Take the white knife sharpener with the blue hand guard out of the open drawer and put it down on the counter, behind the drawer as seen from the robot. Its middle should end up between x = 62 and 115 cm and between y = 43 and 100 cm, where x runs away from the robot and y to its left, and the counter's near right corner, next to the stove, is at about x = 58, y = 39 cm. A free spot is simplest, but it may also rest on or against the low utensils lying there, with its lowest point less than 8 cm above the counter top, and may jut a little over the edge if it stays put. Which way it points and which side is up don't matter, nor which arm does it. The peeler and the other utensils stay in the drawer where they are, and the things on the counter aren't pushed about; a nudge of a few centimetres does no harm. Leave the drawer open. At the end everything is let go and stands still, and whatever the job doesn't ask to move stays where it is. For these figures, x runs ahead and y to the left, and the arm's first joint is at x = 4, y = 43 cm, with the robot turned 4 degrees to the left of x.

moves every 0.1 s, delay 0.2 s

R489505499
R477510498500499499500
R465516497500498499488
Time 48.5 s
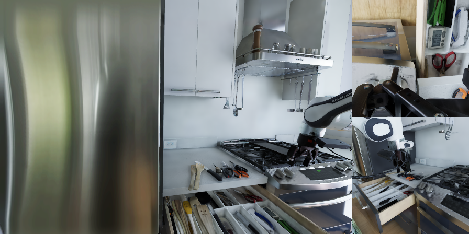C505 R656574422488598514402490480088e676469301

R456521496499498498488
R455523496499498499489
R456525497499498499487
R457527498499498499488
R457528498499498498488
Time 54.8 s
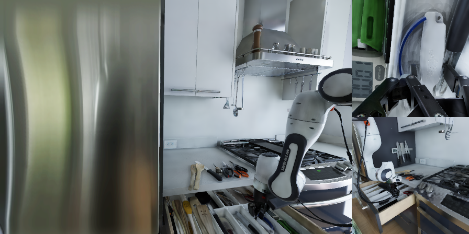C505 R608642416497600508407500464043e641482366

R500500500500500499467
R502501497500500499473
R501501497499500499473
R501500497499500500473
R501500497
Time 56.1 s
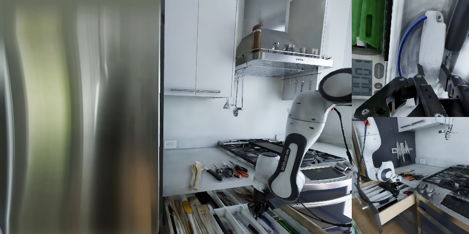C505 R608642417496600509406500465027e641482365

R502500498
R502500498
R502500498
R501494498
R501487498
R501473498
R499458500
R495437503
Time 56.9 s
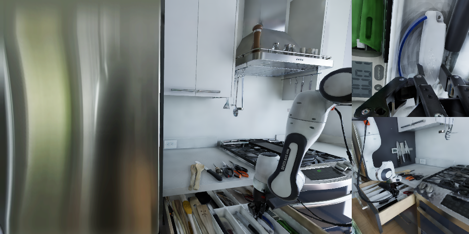C505 R608642416497600507406500465027e642481364

R491421504
R483412505503500501490
R486431502503500501490
R482433502503501501490
R473437504502502502490
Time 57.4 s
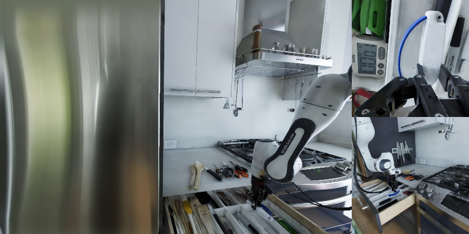C505 R605624417498600506406501465027e649473352

R461435507502504502490
R446436512502505503490
R437438514502506503490
R438450515501506503490
R441460516501506502490
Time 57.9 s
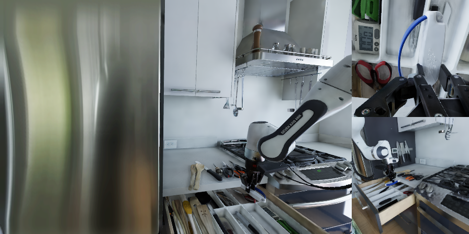C505 R595603418499600508406502466027e654468339

R445469516500506502490
R458481515500505502490
R458486517500505502490
R455487519500505501490
R449485520501505501490
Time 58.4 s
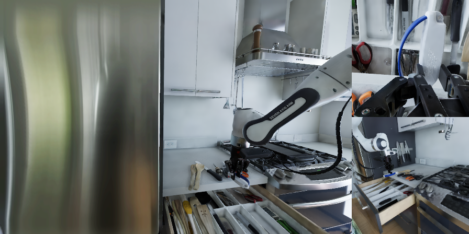C505 R578590421498600509404500470027e651468339

R456487518501504501490
R454489518501504501490
R453490520501505501490
R447489522501505500490
R456491519501504500490
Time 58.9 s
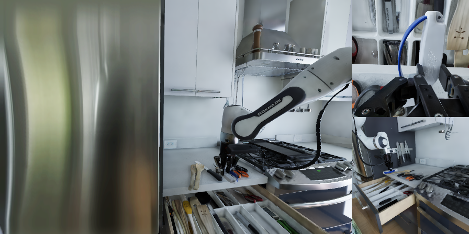C505 R565587424497600508403500474027e646471345

R453493520501504501490
R451494522501504501490
R446494524502505501490
R455495520502504501490
R453497521501504501490
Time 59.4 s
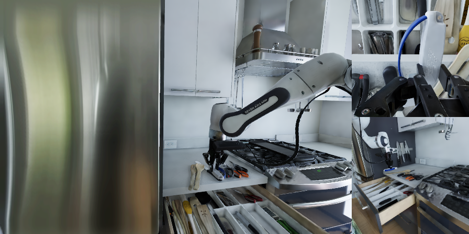C505 R552584429498600508403499478027e640475352

R451498522501504500490
R446498524501504500490
R454498521502504500490
R452502522502504501490
R450504523502504501490
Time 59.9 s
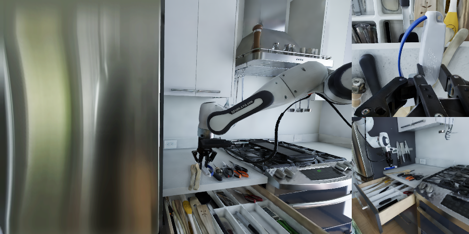C505 R539584433498600508402499481027e632482359

R446504526502504501490
R455503522502503500490
R454507524502503500490
R452510525503502500490
R447512528503502500490
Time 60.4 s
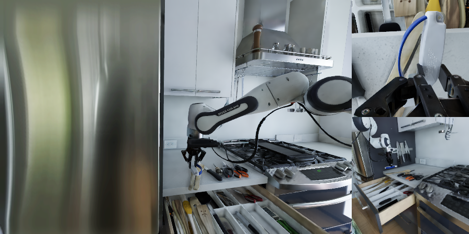C505 R525586438498600507401499483027e623492366

R456510523503502500490
R458517522503502500490
R462522521504502500490
R464523520504502501490
R467520518504501501490
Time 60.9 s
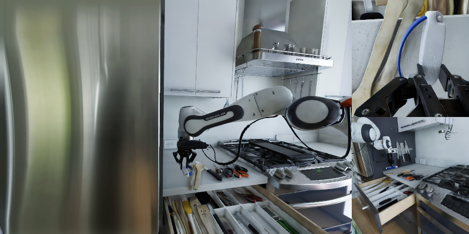C505 R514591443498600506401499484027e614506371

R473518514504501501490
R479515511505501500490
R483512508505501500490
R485509506505500500490
R486507505504500500490
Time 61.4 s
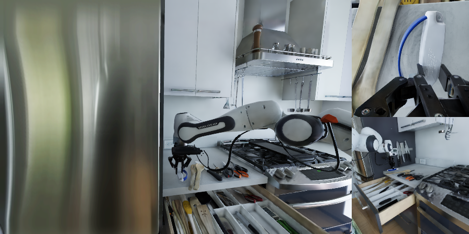C505 R508600447498600506401499485027e608520374

R487505505504500500490
R488505505504500500490
R489506504505500500490
R489505503505500500490e492509495
R489502503505500500490
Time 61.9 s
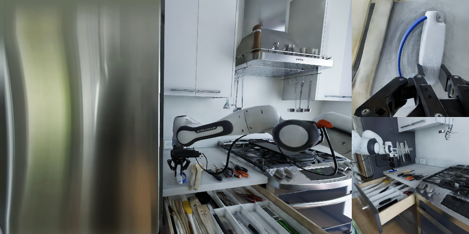C505 R507604448498600506401499485027e606524374

R489502503505500501490
R489501503504500501490
R489501503504500501490
R489501503504500501490
R489501502504500501490
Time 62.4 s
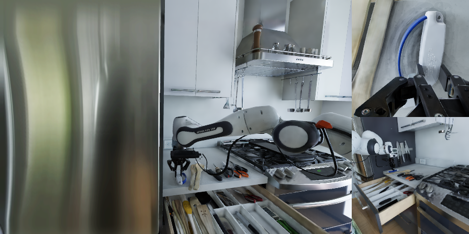C505 R507604448499600506401500485027e606525374

R491501501503500501490
R494501501
R498501502
R500501502
R501501502
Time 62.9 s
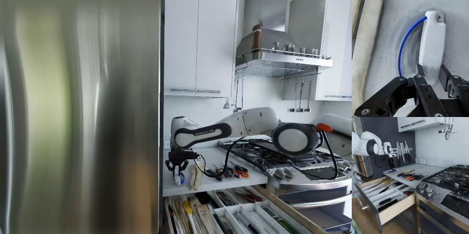C505 R504604448498600510401500484027e604526373

hold
hold
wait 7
R501501499499500500516
R501501499499500500516
R500501499499500500516
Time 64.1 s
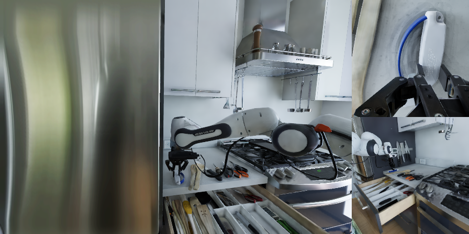C505 R504604449498599510401499485027e604527373

R500500499499500500510
R498497498
R497494498
R497494498
R498496497
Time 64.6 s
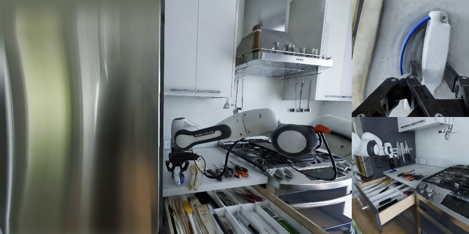C505 R505606449498600510401500485043e604527373

R500498497
R501499497
R502500498
R502500498
R502493498
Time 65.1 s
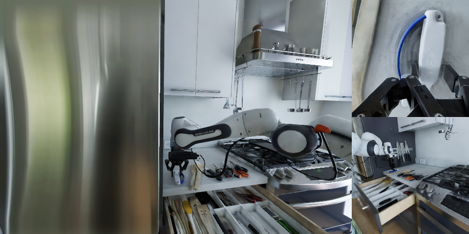C505 R504604449497599510401499485043e604527373

R503485497
R505472495500500500516
R508460494500500500516
R512450491500500499539
R515446489500500499531
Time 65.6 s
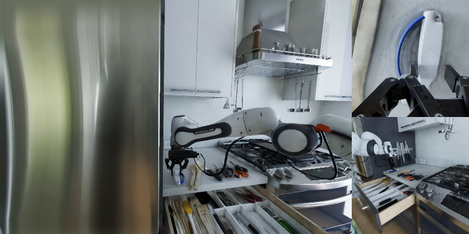C505 R504601449497599510401499485049e604526373

R516452489499500499527
R517460489499500499518
R515477492499500498510
R513490494
R510500495
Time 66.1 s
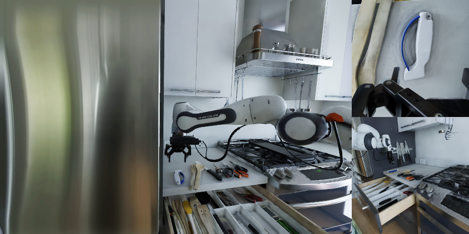C505 R506583447496599510401498486087e607517371

R508503496
R508502497
R507500498
R506499499
R504499499
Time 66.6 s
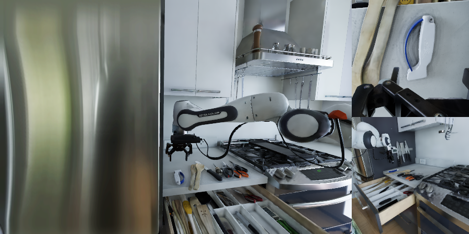C505 R507582446498600510401499485088e608514370

R502500499
hold
R499502501
R498502501
R498501502
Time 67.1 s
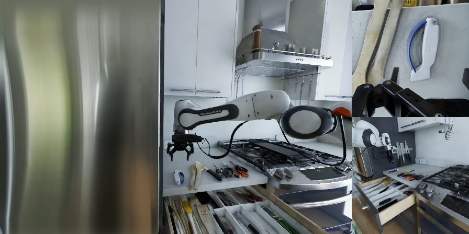C505 R509581445498600509401500485088e609512370

R499500502
R499500502
hold
hold
hold
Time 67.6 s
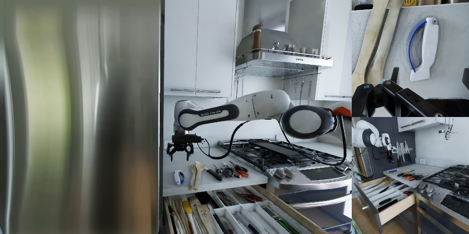C505 R509582445498600509401500485088e609512370

hold
hold
hold
hold
hold
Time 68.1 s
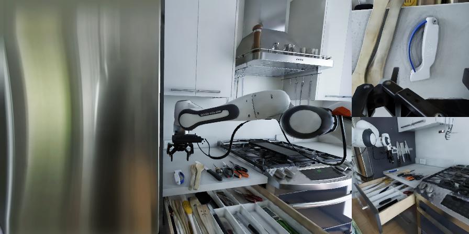C505 R509582446498600509401499485088e609512370

hold
hold
hold
hold
hold
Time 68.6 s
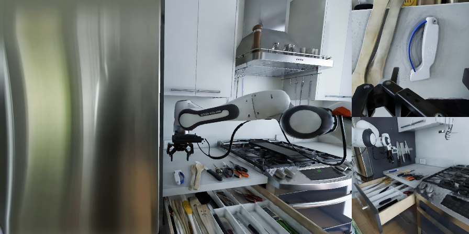C505 R509582446498600510401499485088e609512370

done
